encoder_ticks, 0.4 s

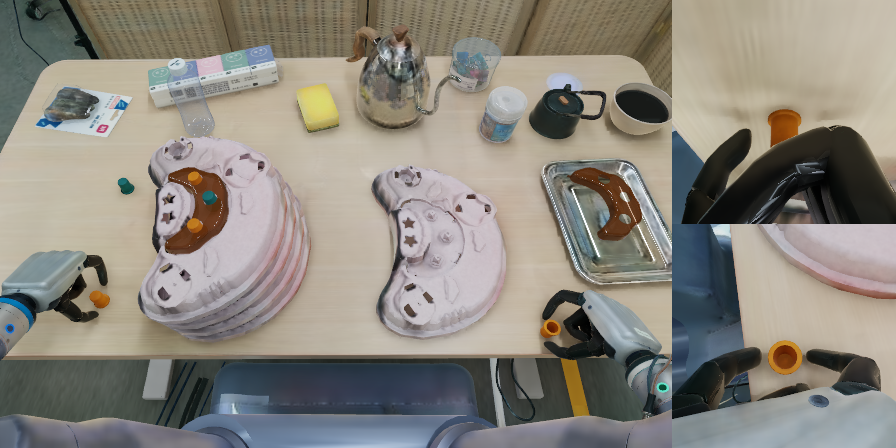R joints 23 -95 -38 -78 -54 93 22, 226 -319 16, 11 64 -76, 99 -17 0, 37, tips 1 96 117, -10 126 142, -19 80 94, -33 81 77, -49 81 65. L joints 0 -81 -16 -79 87 45 11, 276 401 18, 0 -47 -89, 100 0 0, 47, tips 16 90 120, 36 128 140, 34 77 90, 45 78 69, 61 79 61. Camera 4 4 700, 52 1 -86, 1 -100 -1
2309,963,1618,1165,1432,3101,2293,37,1,96,117,-10,126,142,-19,80,94,-33,81,77,-49,81,65,2054,1131,1868,1145,3039,2561,2170,47,16,90,120,36,128,140,34,77,90,45,78,69,61,79,61

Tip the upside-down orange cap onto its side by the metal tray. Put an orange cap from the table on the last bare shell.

2309,962,1619,1166,1434,3101,2294,0,3,100,108,-10,117,139,-19,80,94,-33,81,77,-49,81,65,2053,1131,1868,1145,3039,2561,2170,0,12,97,108,35,113,136,34,77,90,45,78,69,61,79,61
